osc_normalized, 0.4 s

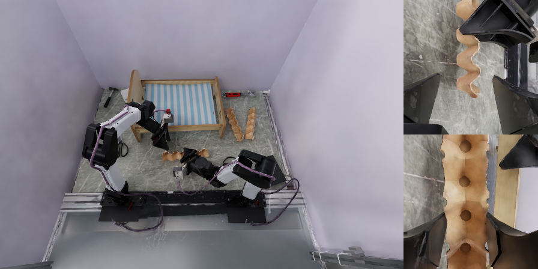R 219 12 70, 57 75 -33, 41 9 91, 51. L 250 98 131, -26 -81 -53, -88 -3 48, 76. Camera -193 -20 974, 51 -5 -86, 0 -100 6

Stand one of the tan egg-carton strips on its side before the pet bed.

[-0.001, 0.004, 0.001, 0.004, 0.001, 0.002, -0.12, 0.000, 0.000, 0.000, 0.000, 0.000, 0.000, -0.76]
